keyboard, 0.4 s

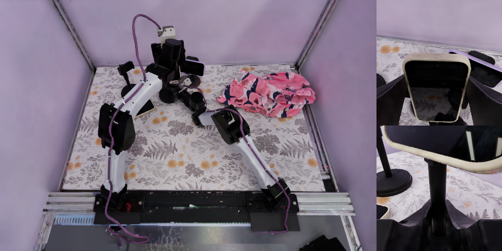R -129 884 741, -71 -24 66, 68 0 73, 17. L -104 698 753, -10 31 94, 99 -2 12, 76. Camera 955, -3 87 50, 100 3 0

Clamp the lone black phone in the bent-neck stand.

R> r8 w1 i1 j1 x17 L> a1 f1 x41
